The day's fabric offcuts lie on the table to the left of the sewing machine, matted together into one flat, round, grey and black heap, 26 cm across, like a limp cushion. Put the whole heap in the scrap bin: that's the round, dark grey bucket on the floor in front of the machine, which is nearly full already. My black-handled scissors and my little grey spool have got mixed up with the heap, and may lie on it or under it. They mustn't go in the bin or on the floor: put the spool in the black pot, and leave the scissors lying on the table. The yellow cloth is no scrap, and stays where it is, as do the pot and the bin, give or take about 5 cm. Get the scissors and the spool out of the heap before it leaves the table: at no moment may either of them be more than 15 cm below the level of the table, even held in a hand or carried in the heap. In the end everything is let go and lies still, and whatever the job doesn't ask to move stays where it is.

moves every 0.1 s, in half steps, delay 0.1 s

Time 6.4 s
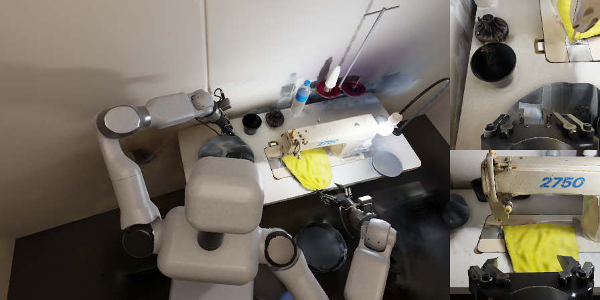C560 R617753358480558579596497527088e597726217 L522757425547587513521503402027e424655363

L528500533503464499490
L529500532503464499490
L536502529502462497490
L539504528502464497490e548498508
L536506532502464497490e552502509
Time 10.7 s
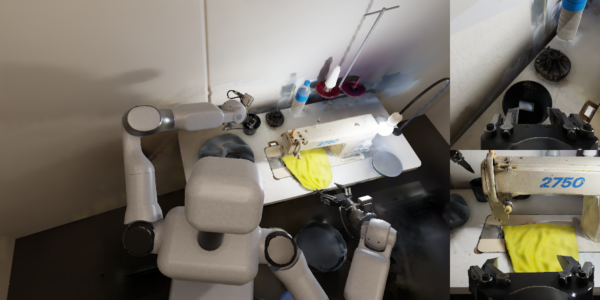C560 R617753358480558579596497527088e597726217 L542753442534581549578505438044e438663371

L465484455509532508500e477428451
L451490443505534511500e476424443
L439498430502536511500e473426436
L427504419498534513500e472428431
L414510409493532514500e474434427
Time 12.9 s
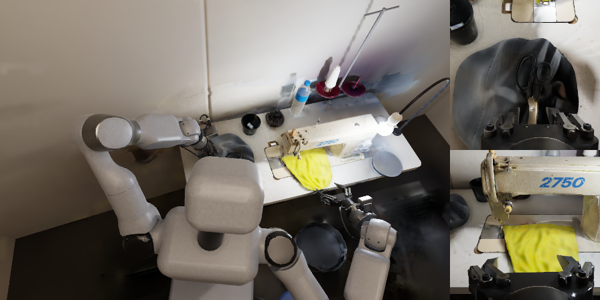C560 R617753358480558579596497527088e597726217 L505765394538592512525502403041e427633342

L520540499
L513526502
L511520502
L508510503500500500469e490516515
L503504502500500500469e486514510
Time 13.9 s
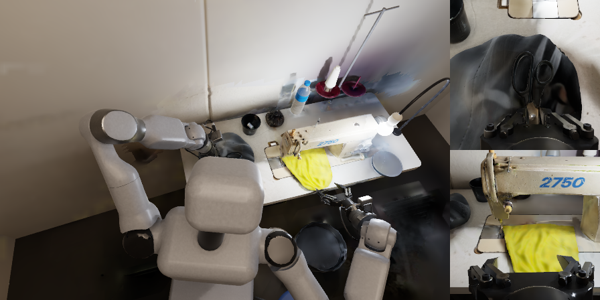C560 R617753358480558579596497527088e597726217 L509773394539591511525501403021e426640351

L500406500
L507420507
L506466509
L503496499
hold
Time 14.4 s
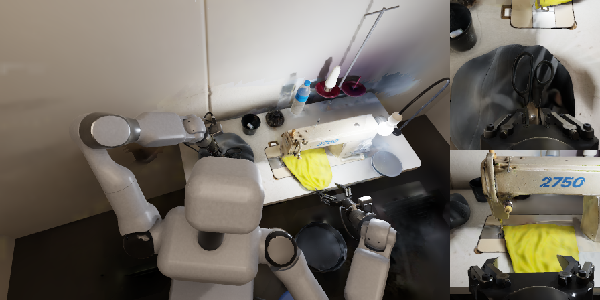C560 R617753358480558579596497527088e597726217 L508761394538592511525501403021e424635344

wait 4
L480500523501484498490
L458502544501470498490
L460504534500478500490
L462504532499478502490e506492492
L453504545501470503490e508490491
L462504539503478502490
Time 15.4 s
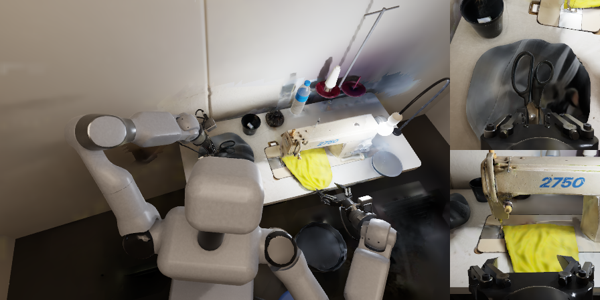C560 R617753358480558579596497527088e597726217 L501761402536591518544500410021e422635343

L461504536502478501490
L453504545500468500490
L461504536500476500490e509494497
L462504535500478500490e514494497
L453504545501470503490
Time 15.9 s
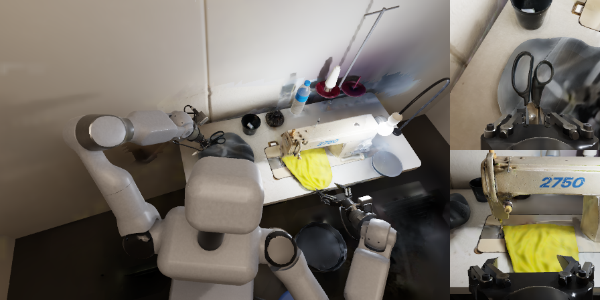C560 R617753358480558579596497527088e597726217 L492762411532591525561501421021e422635342

L462504539501478503490
L464504536501478503490
L451506544500470500490
L460506534500478500490
L462510535499476502490
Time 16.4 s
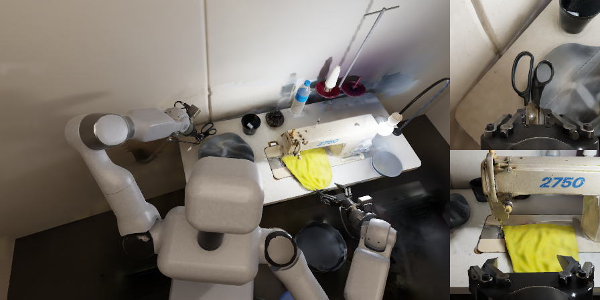C560 R617753358480558579596497527088e597726217 L483762421525591532578501437021e423635343

L456514540499468502490
L452534543501470503490
L460552538502478501490
L475544519499488502490e480534533
L486552507e475538534
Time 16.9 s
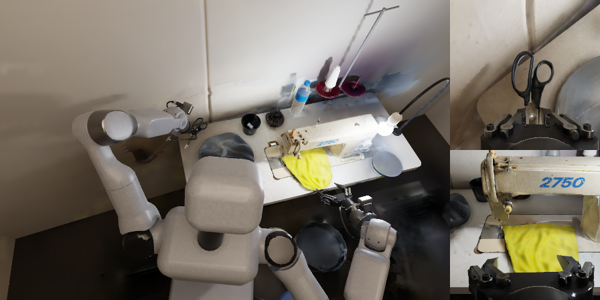C560 R617753358480558579596497527088e597726217 L473769431516591537591501458021e424639349

L501564503
L498580496
L497550498
L496530499e482526517
L498524503e478526514
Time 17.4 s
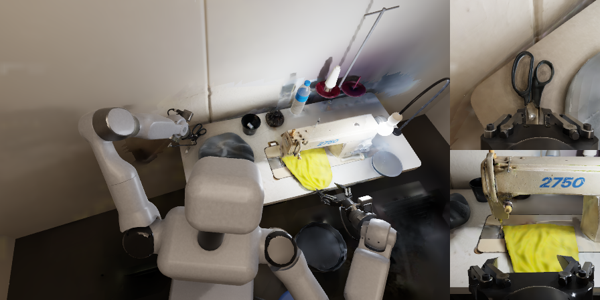C560 R617753358480558579596497527088e597726217 L472782432516592537591501458021e422647356

L499524497
L501518498
L499508502502500501520
L497504501502500501520
L498502499500500500516
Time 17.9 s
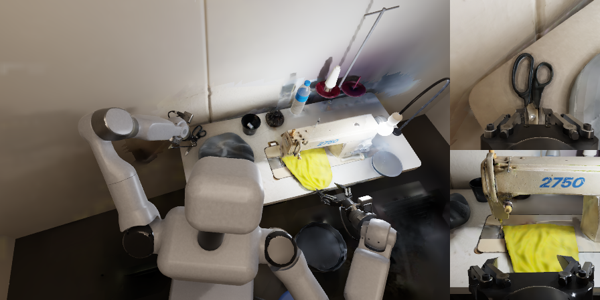C560 R617753358480558579596497527088e597726217 L472786432516591537591501459024e419650358

L499502497500500500505
hold
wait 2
L494456498
L489408498
L473382501
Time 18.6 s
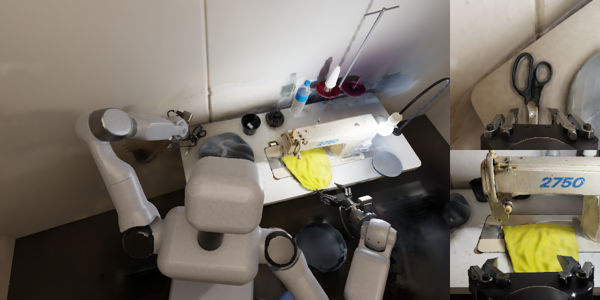C560 R617753358480558579596497527088e597726217 L471784431515592537591501459040e419649357

L456388494e456452422
L445396489
L445396489
L467436495
L490476501e508484481
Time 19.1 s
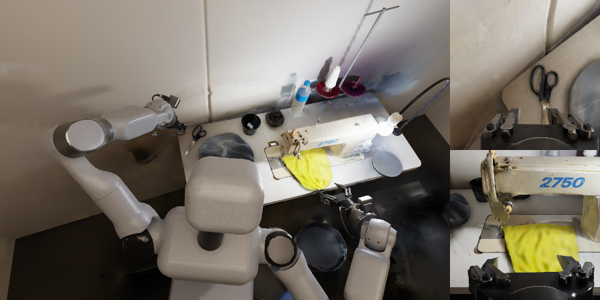C560 R617753358480558579596497527088e597726217 L460755429516591537591501459040e409637337

Le516490498
hold
hold
hold
hold
R489500502499492494460
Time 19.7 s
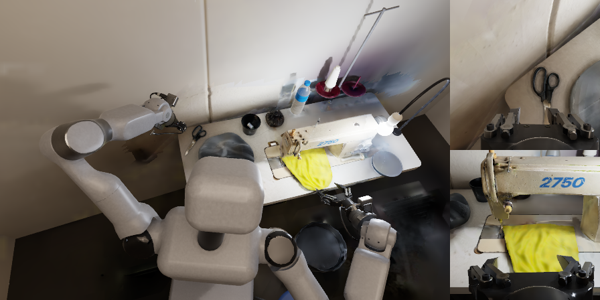C560 R617753358480558579596497527088e597726217 L460753429516591538591501459040e410636335

R476498503498484492460
R468496505498480489460e522448500
R475498505499484490473e518442498
R476500503497486491484
R473498504497484491493
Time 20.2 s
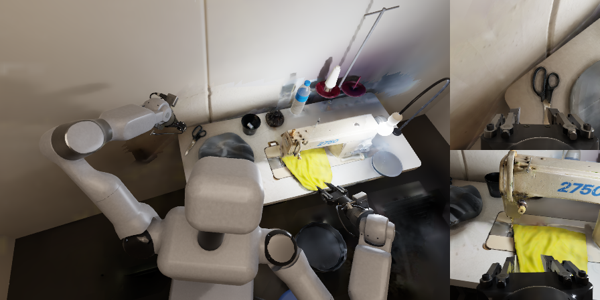C560 R612753359474560576592491538036e600718217 L460753429516591537591501459040e410636335

R468496505498480489500
R474498502499484490500e516464506
R474498502499484490500e516462506
R472500503497482491500
R468498505498480489500
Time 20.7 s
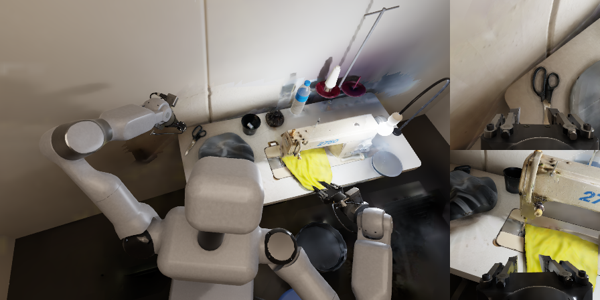C560 R605752359469564571584484552032e605711220 L460753429516591537591501459040e410636335

R475498505499484490500
R473498504498484492500
R471498504498482492500
R468496505498480489500e519478518
R474498502499484490500e517480514
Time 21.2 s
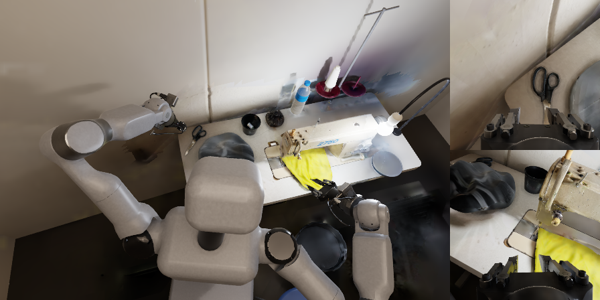C560 R599752361465567565575478563032e609709223 L460753429516591537591501459040e410636335

R474498502499484490500
R472498503497482491500
R467498507498480489500
R475498505499484490500
R473498504498484492500
